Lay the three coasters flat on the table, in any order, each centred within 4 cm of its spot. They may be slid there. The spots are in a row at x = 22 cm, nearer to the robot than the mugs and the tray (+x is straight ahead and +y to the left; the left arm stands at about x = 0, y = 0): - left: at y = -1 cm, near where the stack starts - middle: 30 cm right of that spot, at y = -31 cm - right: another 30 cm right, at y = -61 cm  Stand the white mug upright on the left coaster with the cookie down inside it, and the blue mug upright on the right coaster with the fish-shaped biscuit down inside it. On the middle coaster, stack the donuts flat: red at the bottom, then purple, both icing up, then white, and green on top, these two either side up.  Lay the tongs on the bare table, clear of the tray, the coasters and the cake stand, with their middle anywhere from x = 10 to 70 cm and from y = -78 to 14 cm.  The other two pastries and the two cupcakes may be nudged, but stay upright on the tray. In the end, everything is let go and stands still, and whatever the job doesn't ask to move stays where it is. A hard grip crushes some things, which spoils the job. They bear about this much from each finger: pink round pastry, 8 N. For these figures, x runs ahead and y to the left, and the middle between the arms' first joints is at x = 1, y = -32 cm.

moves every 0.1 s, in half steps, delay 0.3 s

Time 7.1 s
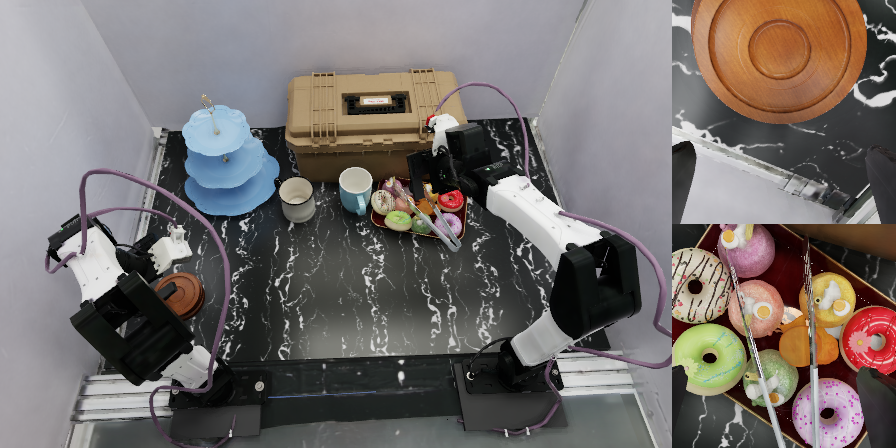C559 R550693394474567570594500534090 L397708335527595517547503412091

L503500502
hold
L501500505
L501500505
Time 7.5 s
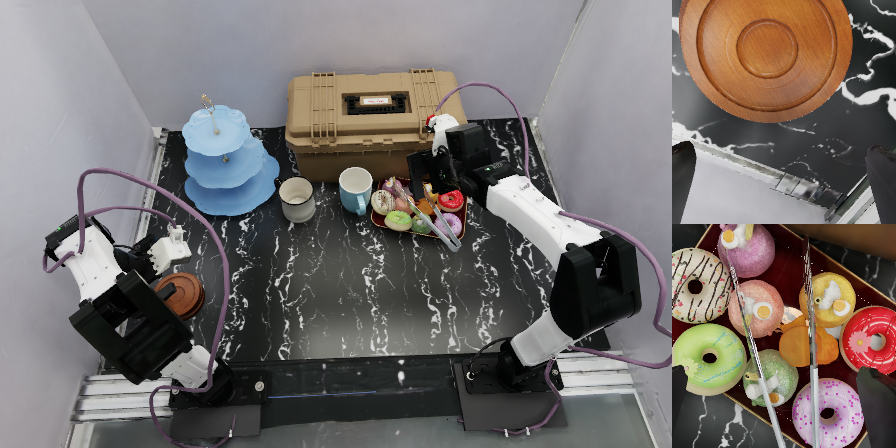C559 R550693394474567570594500534090 L397708334529594515547500412091

L500500504
L501500503
hold
R516526493490500497460 L480514498497502510460
R533550485481500493460 L460526492493504519460
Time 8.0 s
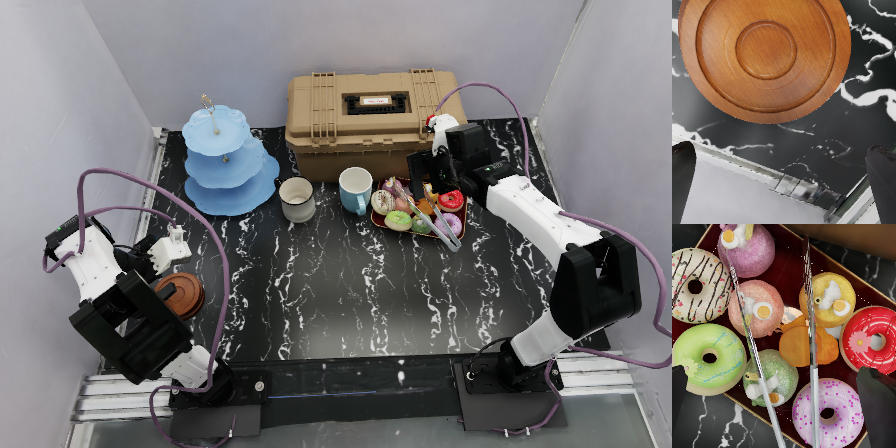C559 R550693394474567570594500534090 L398708334530594516547500412091

R535554481479500492460 L457528490492504521471
R543578475472498488470 L443540482486506527500
R549592469468496488475 L437552476482508529500
R552602464464496486487 L433558471479508532500
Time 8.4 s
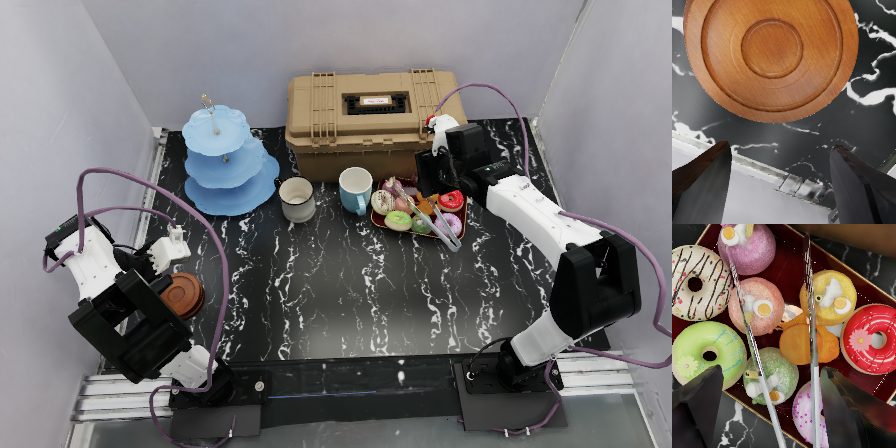C559 R551694394474568569594501534050 L396708335528595516547501412052

R542590465470496489500 L447548472482506526500
R529582468477496491500 L461548479488506521500
R515570474484496495500 L476550486492504516500
R512568479489496496500 L485556486493504512500
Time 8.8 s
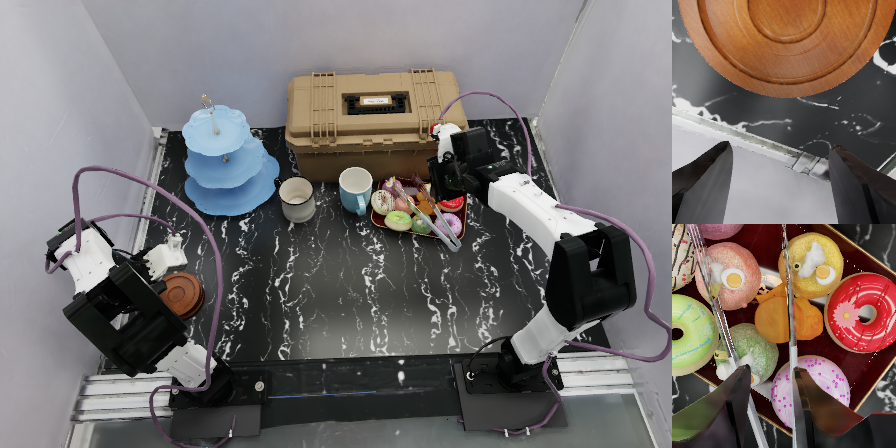C559 R557703392478576561594500534023 L389714334519598511544501410052

R512562488490498497500 L487554487491502511500
R511550493494498499500 L487542490494502510500
R509542496 L489534491494502510500
R509540496 L493530489495502509500
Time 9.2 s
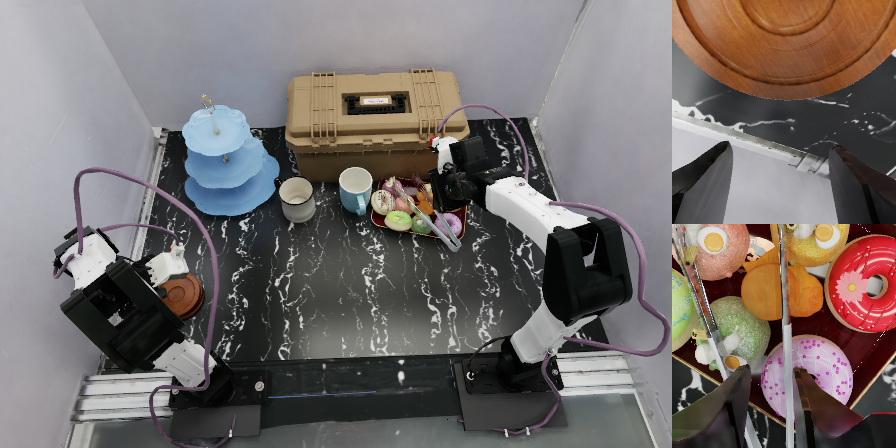C559 R559711389479580556594500535023 L386720333514599509543502410052

R510542495 L494530487493502508500
R510544495 L497530486491502506500
R510542495 L497532486491502506500
R510538495 L497528486492502505500
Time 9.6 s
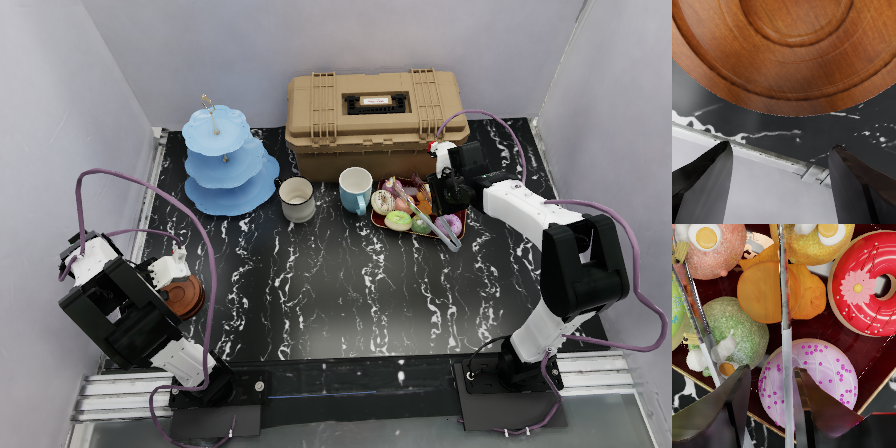C559 R559714389479581555594500535023 L385723333512599509543503410052

R510532492 L499524486492502505500
R510528492 L499518486492502505500
R510524492 L499514486492502505500
R510524492 L500514484492502505500
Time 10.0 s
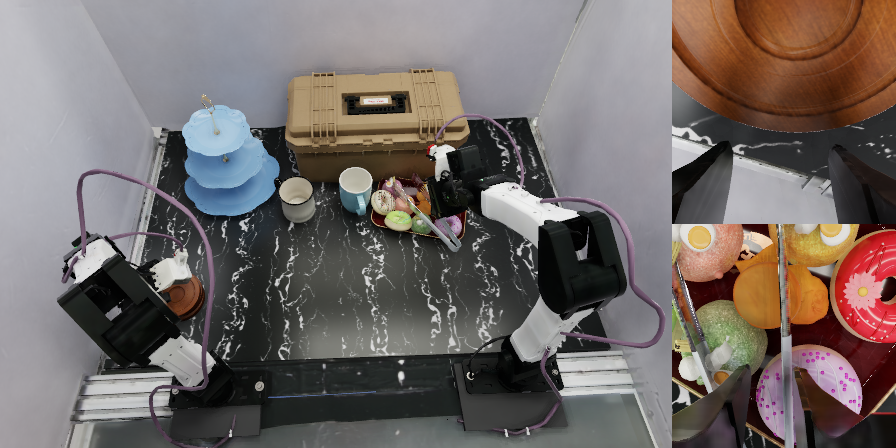C559 R559717389479581555594500535023 L385726333512599509543503410052

R511524490 L500514484492502505500
R511524490494498499500 L502512485492502505500
R511522490494498499500 L498506492495502504500
R507516492
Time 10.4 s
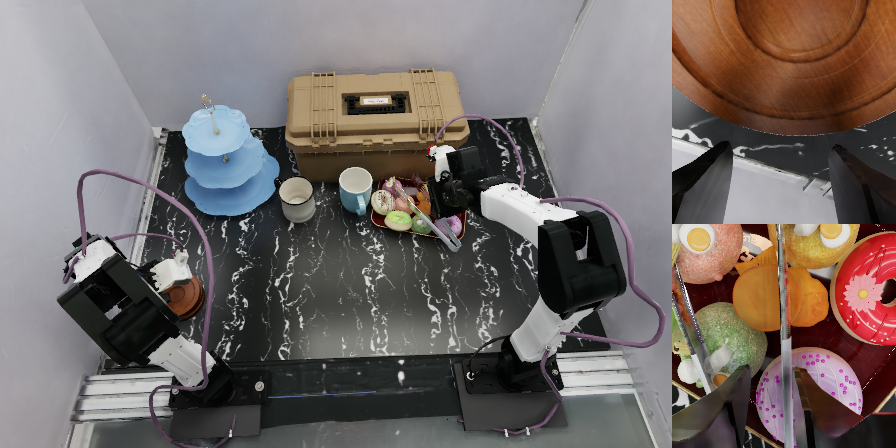C559 R559718389479580556594500535023 L385727333512599508543503410052

R502506497
hold
hold
hold
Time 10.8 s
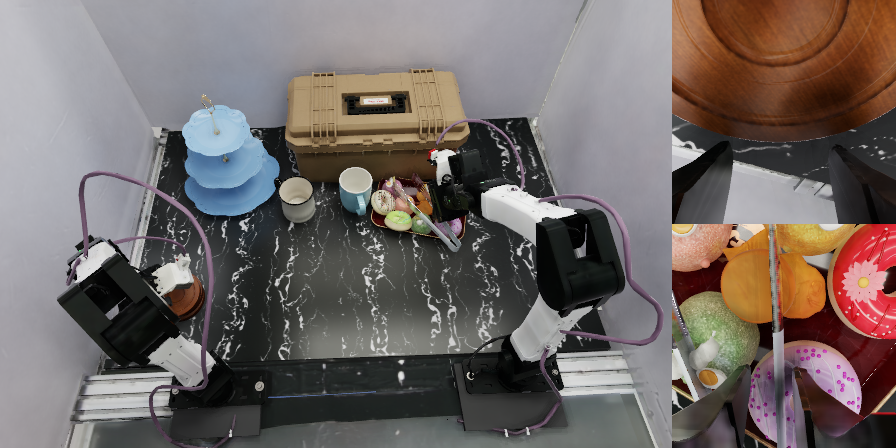C559 R560721388479582553593501536023 L384728331510599506542501409052

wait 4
R499498502501502498477
R499498502501502498477
R499498502501502498486
hold
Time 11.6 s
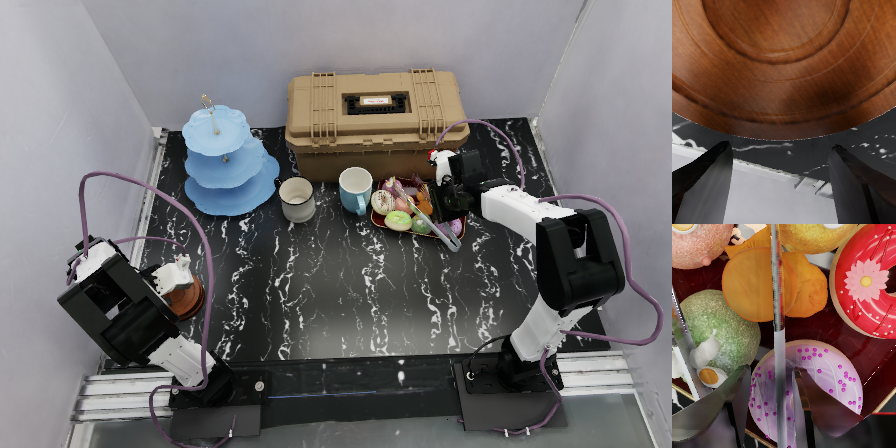C559 R560721388479582553593501536018 L384728331509599506542501409052

hold
hold
L516496508
L533494515
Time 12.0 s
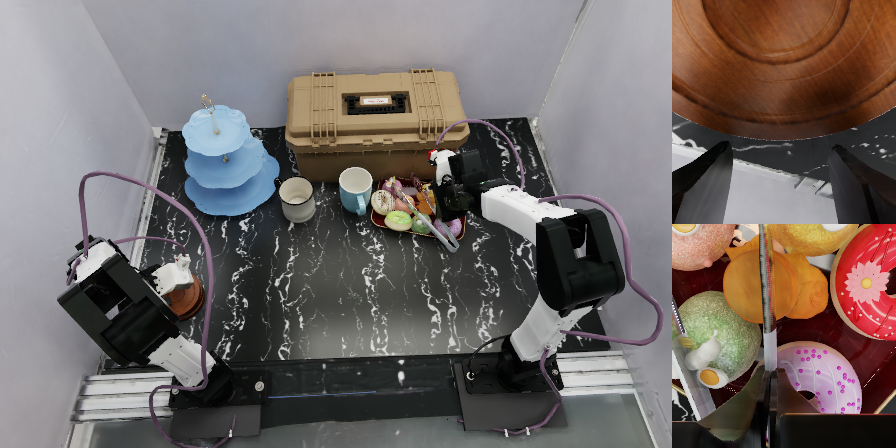C559 R560721388479582553593501536002 L384728331509599506542501409052

L548496522
L556494524
L556492524503490499500
L556490527504488500500
R500470496 L556494524503488499500
